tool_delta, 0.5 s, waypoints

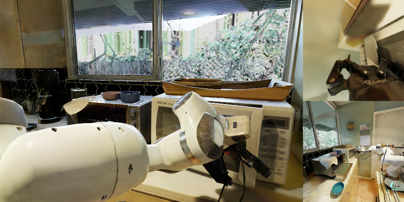R 329 314 534, 72 68 16, -19 -4 98, 88. Camera 434, 0 18 98, 100 1 0

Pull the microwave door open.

R540441453516504509499
